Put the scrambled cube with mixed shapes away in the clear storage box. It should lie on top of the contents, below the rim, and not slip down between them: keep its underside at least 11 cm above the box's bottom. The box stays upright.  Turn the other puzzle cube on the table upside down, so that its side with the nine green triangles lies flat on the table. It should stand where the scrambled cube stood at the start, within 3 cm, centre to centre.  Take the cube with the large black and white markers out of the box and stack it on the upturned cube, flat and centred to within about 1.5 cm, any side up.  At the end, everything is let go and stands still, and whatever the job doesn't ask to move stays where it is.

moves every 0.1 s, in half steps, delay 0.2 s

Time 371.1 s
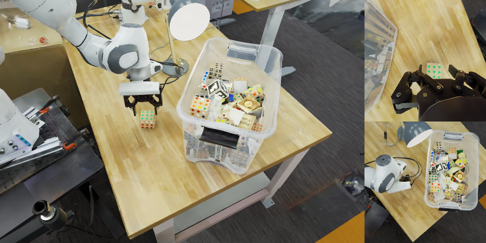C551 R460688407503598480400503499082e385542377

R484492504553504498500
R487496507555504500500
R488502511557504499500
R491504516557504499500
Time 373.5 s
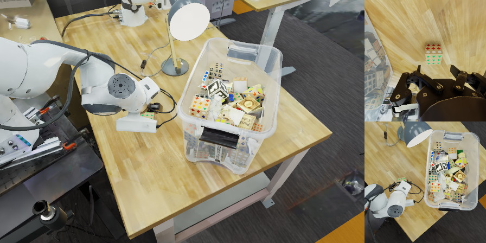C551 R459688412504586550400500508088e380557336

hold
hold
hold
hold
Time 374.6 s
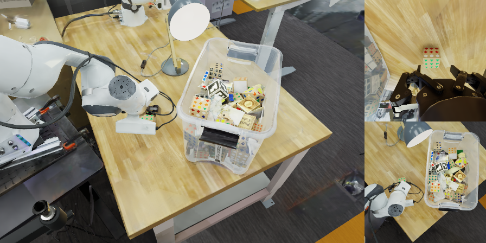C551 R457692411502588548400498506088e382558338

R521568520505494497500
R520548516505496495500
R517534511505498495500
R514524509505498495500
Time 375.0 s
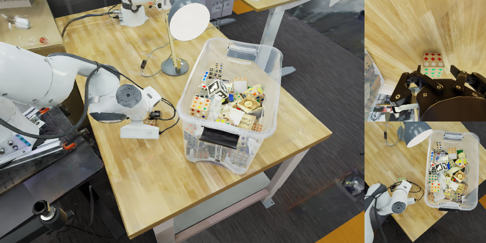C551 R457701413499588548400498503088e389564338

R512520508
R512520506503498495460
R512520506503498495460
R510520508503500497460
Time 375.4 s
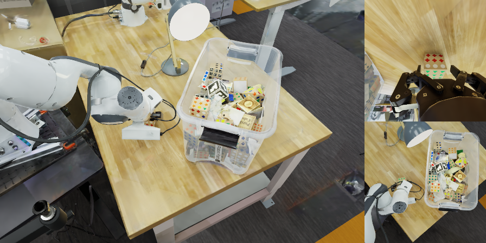C551 R458703413499587549400498502087e390566338

R506516509504500499460
R504508507502500500460
R503502503500500500460
R500502502500500500460
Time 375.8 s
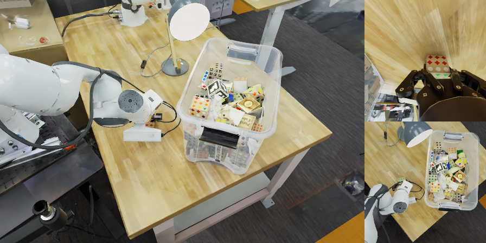C551 R459705414501587550400500502057e391568336

R500502502500500500460
hold
hold
R500494500498500500490
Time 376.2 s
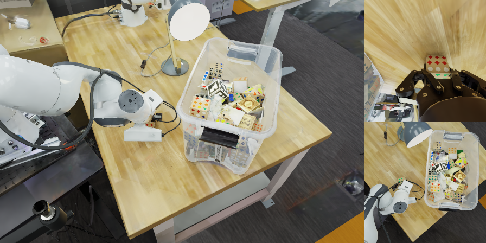C551 R459705414501587550400500501056e391568336

R500484500496500501490
R502466498488500501490
R501446494482500500490
R498434480467500499490
R494428464455500500490
R484440446443498501490
R476450432433498503490
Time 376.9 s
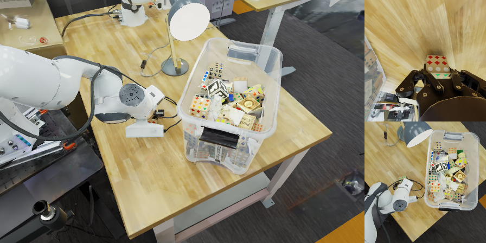C551 R462701415502588547400502500056e391565340

R475466417429500502490
R478472411426502500490
R481472408426502498490
R483470407427504496490
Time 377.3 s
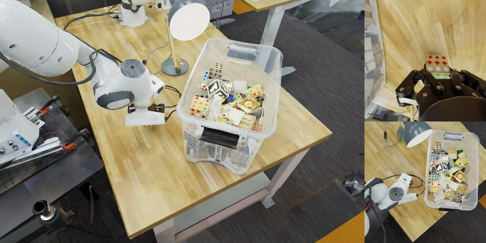C551 R462697409502597522400503496056e390552356

R490470410429504496490
R494470411431504495490
R497470413433504495490
R497472415435506492490
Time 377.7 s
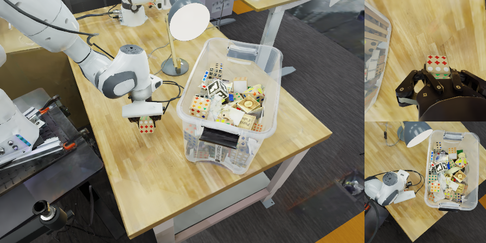C551 R461697398503599489400502492056e389546372

R498474416435506492490
R498474420437504492490
R499476424437504492490
R500482426437504492490
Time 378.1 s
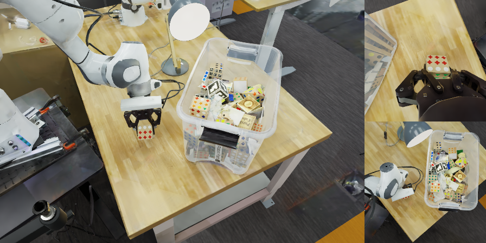C551 R461696387506591458401501489056e390546380

R500488428439504491490
R501492430441504493490
R502500436447504492490
R501506442451504493490
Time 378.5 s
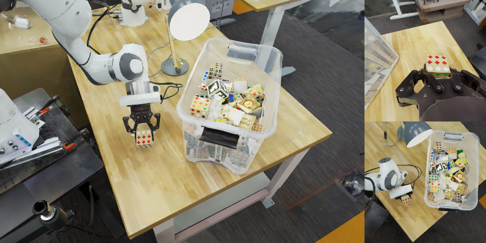C551 R461694377509573433401500486056e394549386

R500516453461504492490
R500522463470504493490
R498528474478506495490
R499530480487506495490
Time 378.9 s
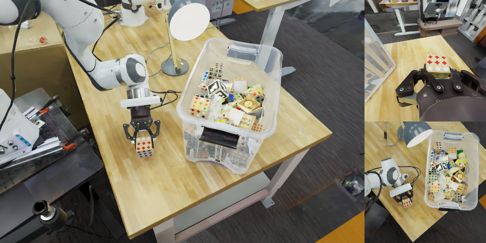C551 R461696370512557419401498485056e401556390

R499528486490506494490
R497522488493506495490
R495512489495506495490
R494508491497506495490
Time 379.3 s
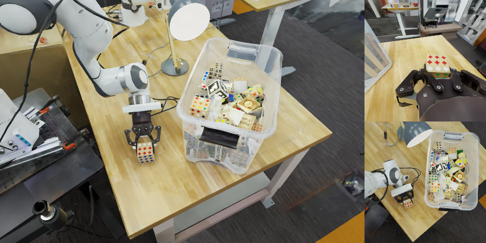C551 R462702368512552416401498484056e406562392

R494508493497506497490
R492508494497506497490
R492508494499506496490
R492508494499506496490
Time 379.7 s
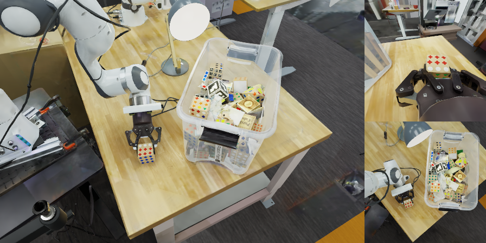C551 R462703368513551415401498485056e406563392

R492508494499506496490
R492508494499506496490
R490508494499506496490
R490508494499506496490
R490508494500506498533
R490506494500506498533
R490506494500506498533
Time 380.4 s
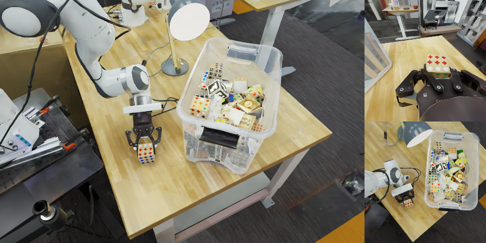C551 R462703368512550415401499485056e407564392

R492504494500504498524
R494490493502504498515
R497476495502502500507
R497456497508502500500
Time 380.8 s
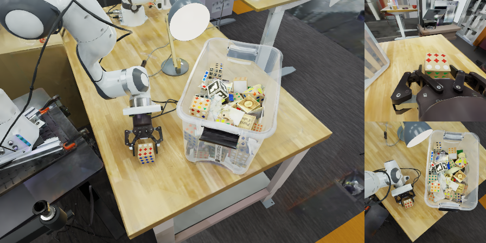C551 R461705368512551414401499486085e407565392

R498438498516502500500
R495426503528500504500
R486420503539500508500
R480428502547498510500
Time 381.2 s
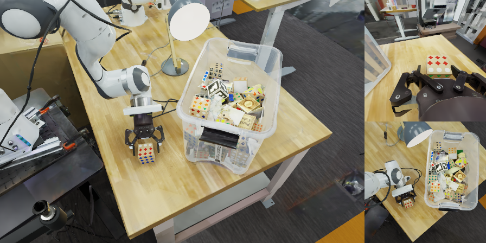C551 R463703367511553416401501487088e406563390

R476436501552498511500
R472450502556496512500
R470462505556496512500
R471468509558494511500
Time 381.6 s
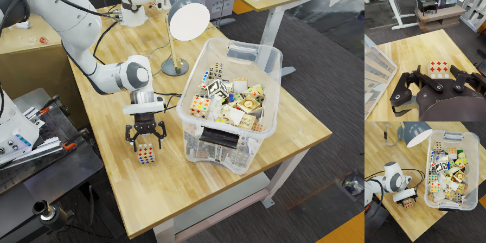C551 R464696368509570429401502489088e398553383

R474472510558494510500
R476472512558494510500
R476472514557494508500
R478470513557494508500
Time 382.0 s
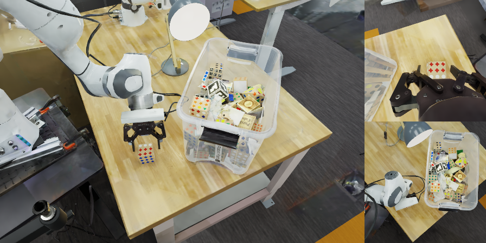C551 R463695368505588453401500490088e390546375

R480472513557494506500
R482472512556494504500
R484472512556492504500
R486474511556492504500
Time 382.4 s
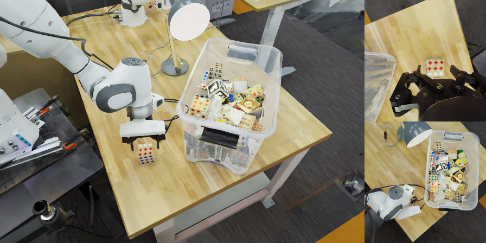C551 R462694369500598481400498490088e385544367

R489478513556492502500
R489484515556492504500
R489488515557492506500
R494490518557494506500
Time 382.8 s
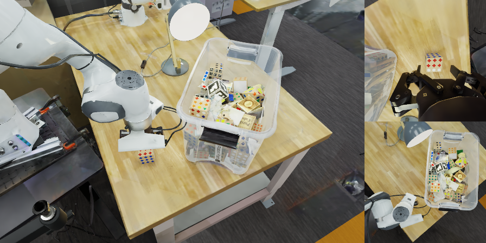C551 R461691369498600509400499490088e380544356

R502488518554494504500
R506488517548494502500
R506486519541494501500
R506486517531494499500
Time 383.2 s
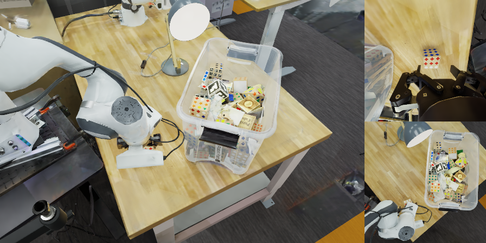C551 R459690370495594534401498490088e376549344

R506484517522492499500
R504482516514492499500
R501482514510492498500
R498482511506494499500
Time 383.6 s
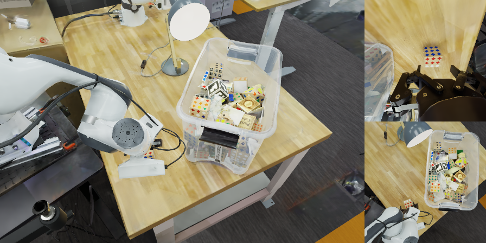C551 R460691370494588547401499490088e375555335

R497482507506494499500
R497484503504494499500
R496490499
R495494497
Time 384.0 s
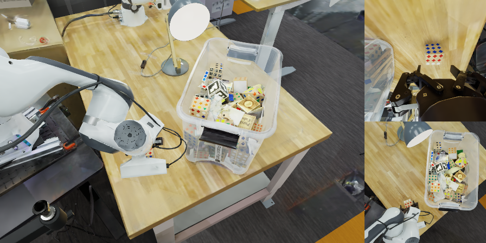C551 R461690372494587550401499488088e375556334

R495498497
R495498497
R498498498
hold
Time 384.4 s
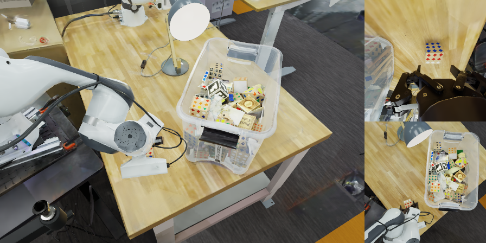C551 R461689372493586551401500487088e374555334

hold
hold
hold
hold
R496502501
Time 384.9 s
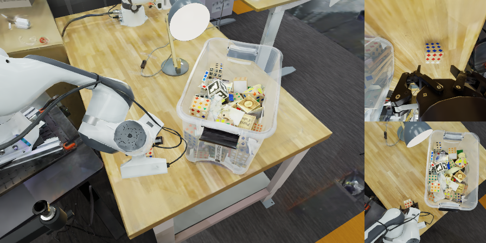C551 R461688372493586550401500487088e374555334

R497502503
R497502503
R498502500
hold
hold
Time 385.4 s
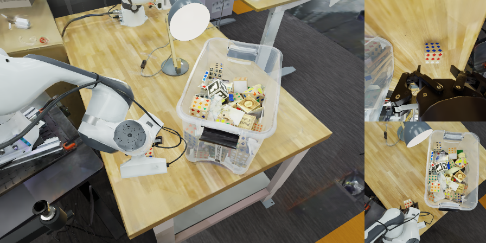C551 R460688372493586550401500486088e374555335

hold
R502510500
R502520500
R506544499
R510570498
R514588499500498498500
R517600502
R521588501
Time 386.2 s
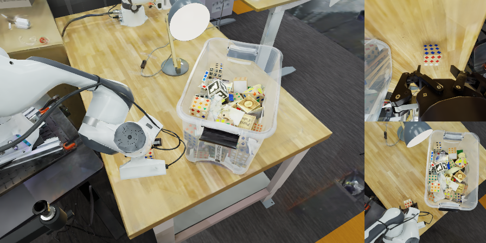C551 R459692372492587549401498486088e376556334

R525572501
R524550499
R522534499
R520526498
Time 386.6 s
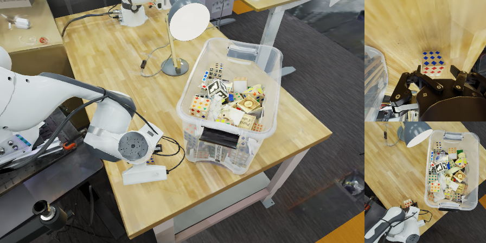C551 R459701372491586550401498485088e380562332

R518522498
R516522498500500498460
R514524499500500498460
R512522499500500498460
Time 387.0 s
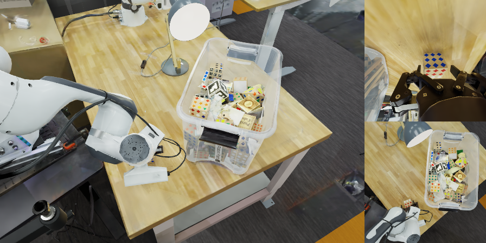C551 R460702372492586550401499485087e381564331

R511518502500502500460
R506510501500502500460
R504502501500502500460
R502502502500500500460
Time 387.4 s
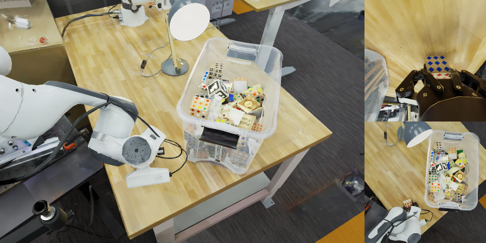C551 R461705372492587550401500485057e382566330

R500502502500500500460
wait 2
R500494502498500500490
R500484500496500499490
R500466500489500498490
R500448500483500498490
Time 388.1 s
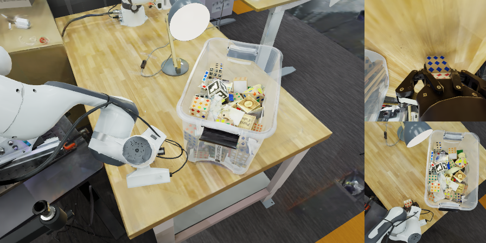C551 R461705372492587549401500485056e382566330

R496434499470500496490
R489426496458500495490
R478436493448500495490
R470446493439500495490
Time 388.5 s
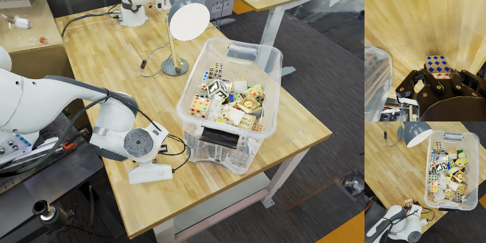C551 R465702372495590544401501486056e382563333

R466462485435500494490
R465470481433500495490
R468472478433502493490
R472472478434502490490
